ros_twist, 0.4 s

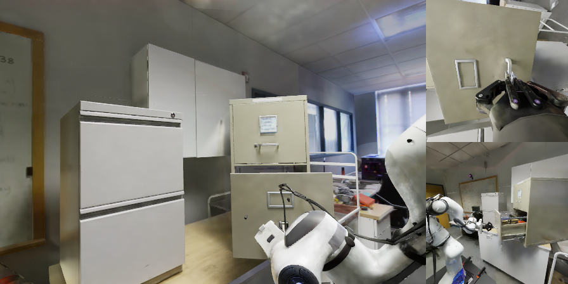R 481 -100 219, 63 -75 -17, -11 13 -99, 12. Camera 46 512 526, 80 -60 3, -59 -80 -3

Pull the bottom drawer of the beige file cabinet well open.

twist: {linear: {x: -0.037, y: 0.036, z: 0.002}, angular: {x: 0.00, y: 0.00, z: 0.00}}
gripper: {position: 0.000}
